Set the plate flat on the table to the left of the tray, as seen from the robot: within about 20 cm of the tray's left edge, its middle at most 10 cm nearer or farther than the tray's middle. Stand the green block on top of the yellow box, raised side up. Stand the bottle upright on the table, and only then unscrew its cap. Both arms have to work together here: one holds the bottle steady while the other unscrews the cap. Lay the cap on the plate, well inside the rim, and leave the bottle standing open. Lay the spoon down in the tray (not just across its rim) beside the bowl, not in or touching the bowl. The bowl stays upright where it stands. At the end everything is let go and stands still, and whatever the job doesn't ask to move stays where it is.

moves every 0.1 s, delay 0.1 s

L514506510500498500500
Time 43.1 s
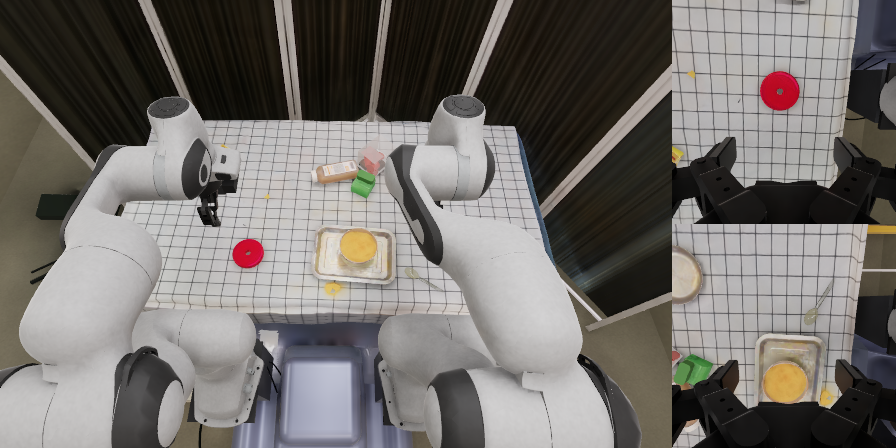C562 R551700371503600501498501400085e548616252 L425704370501600498500498400085e425616254

L527511519500497500500
L547520532500492500500
L563528542499487500500
L572533549497482500500
L575536554496478499500
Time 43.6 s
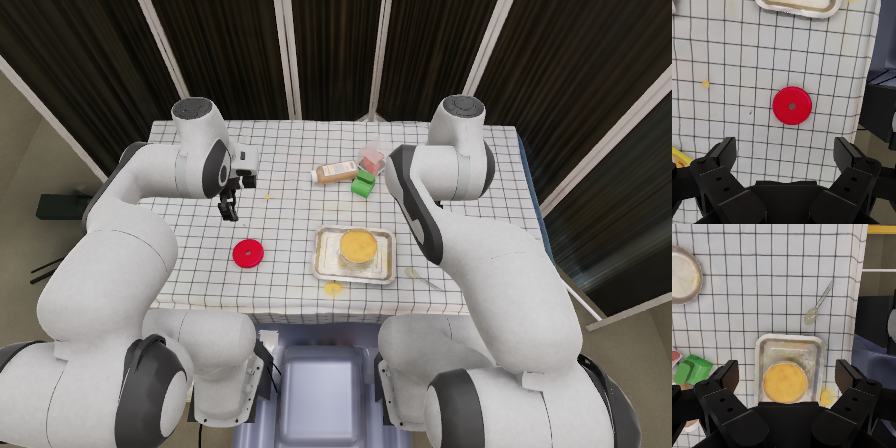C562 R551700371503600501498501400085e548616252 L436707377500600502508502400085e426614260

L576537557496476499493
L575538558496475498493
L576538558497474498495
L576539558497474498500
L575540558497474498500
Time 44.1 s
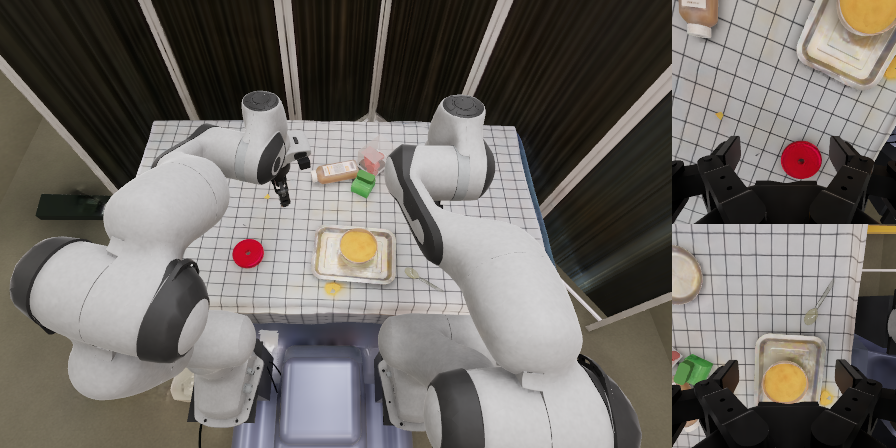C562 R551700371503600501498501400085e548616252 L462718393500600502536502407078e431609286

L574541559497474499500
L574543559497474499500
L574545559497474499500
L574548558498474499500
L574550558498474500500
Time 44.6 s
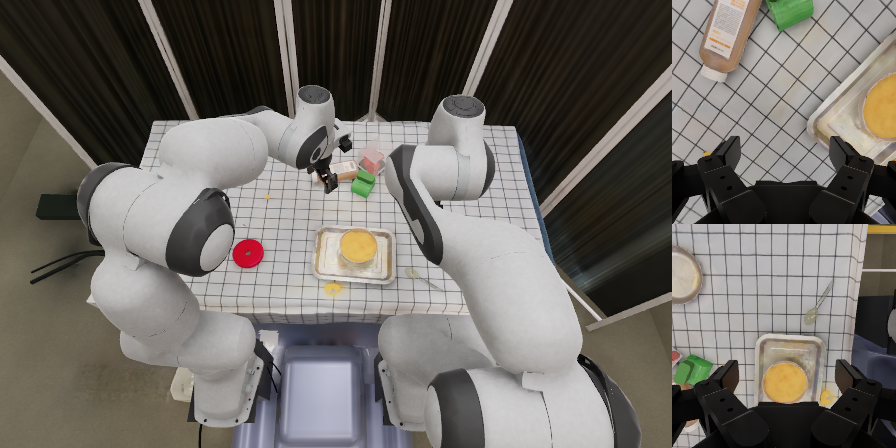C562 R551700371503600501498501400085e548616252 L488730409501600502563501422078e435614315

L572553557498475500500
L569556557498475500500
L557556550498478501500
L547555544498481502500
L530550532498487502500
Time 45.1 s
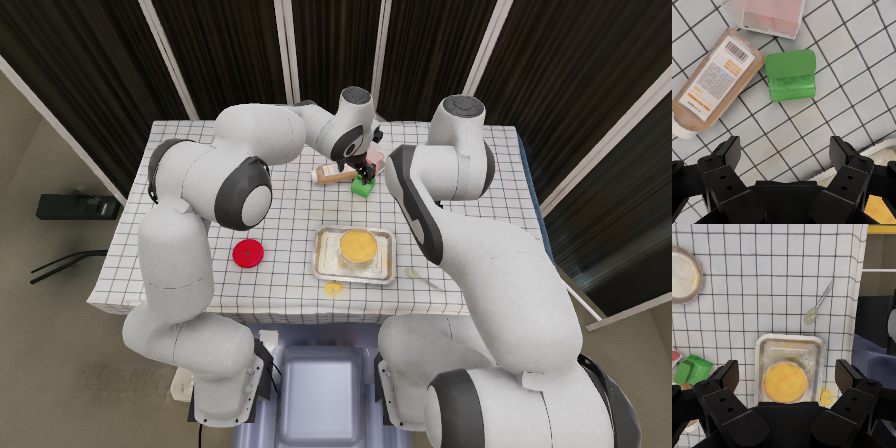C562 R551700371503600501498501400085e548616252 L512746424502600501583499444078e445629339

L518544523498491502500
L509530516499495503500
L504518512500497503500
L503509510
L503505508
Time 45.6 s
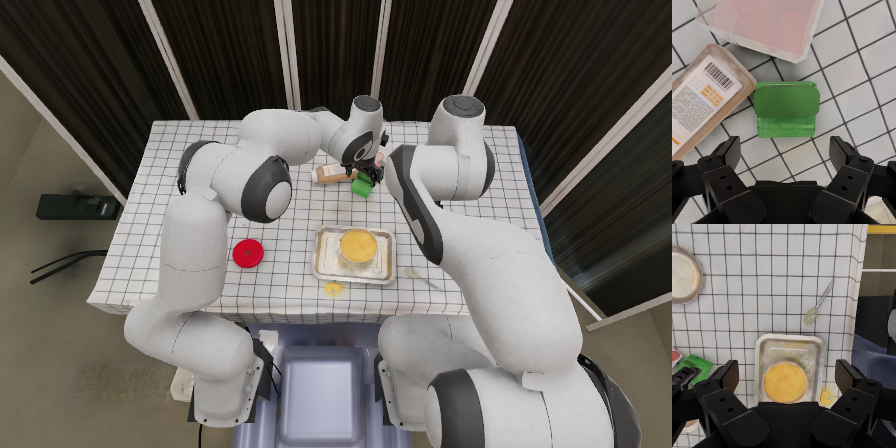C562 R551700371503600501498501400085e548616252 L518757430502600500587498451078e451639347

L502504506
L501506505
L501506503
L501506502
L501504501
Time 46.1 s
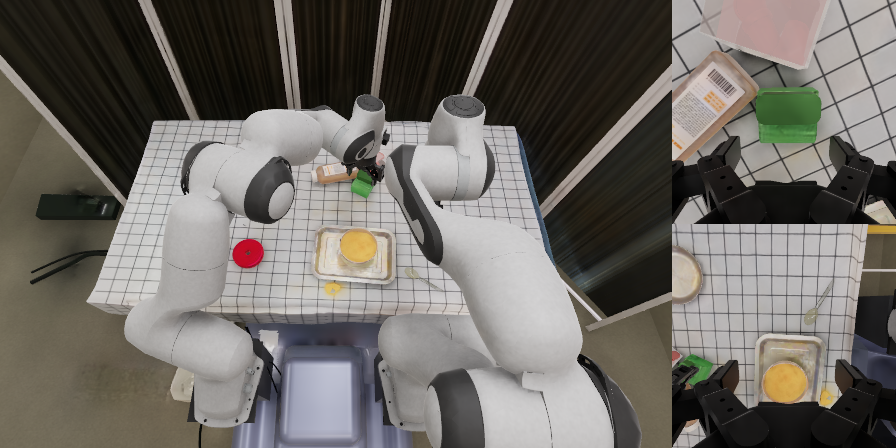C562 R551700371503600501498501400085e548616252 L519758431500600501588500452078e452640348

hold
hold
L499498500
L499498500
L499498499
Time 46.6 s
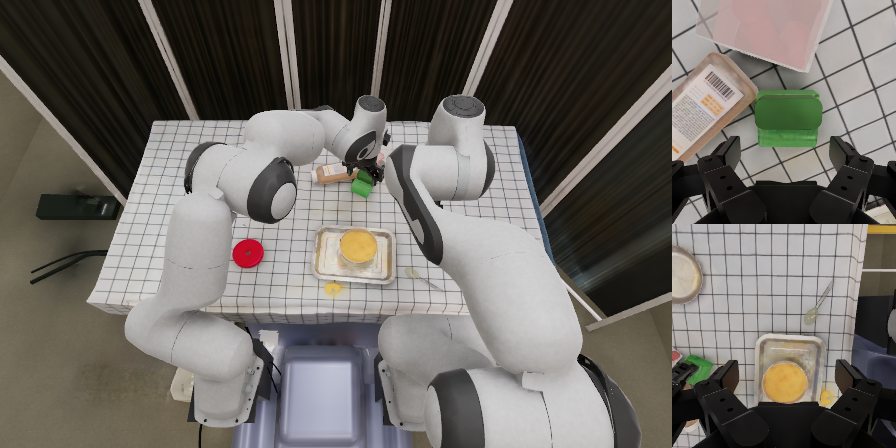C562 R551700371503600501498501400085e548616252 L519759432500600500588501452078e453642349

L499499499
L499499498
L499499498
L499499498
L499499498
L499499498
L499499498
L499499498
L499499498
L499499498
L499499498
L499509495
L499518492
L500526493500499499500
L501530497
L503529502
L504527505
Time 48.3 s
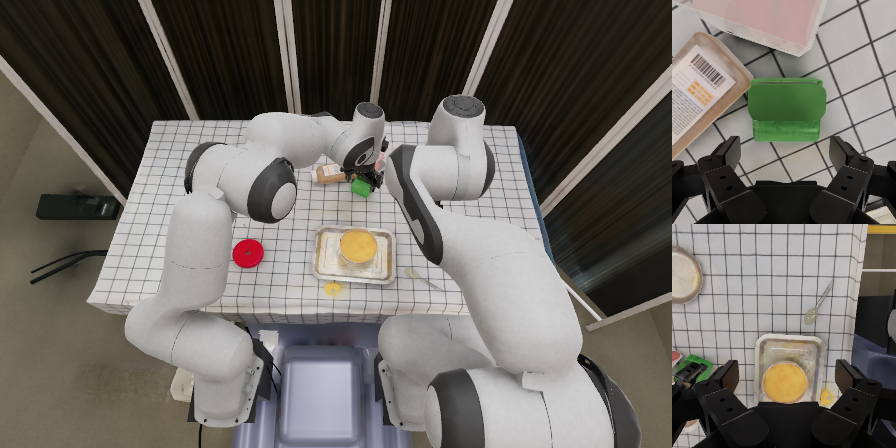C562 R551700371503600501498501400085e548616252 L517764428499600498588500452078e453642349

L505522507
L506518507
L507513508
L507510508
L507508508503499499460
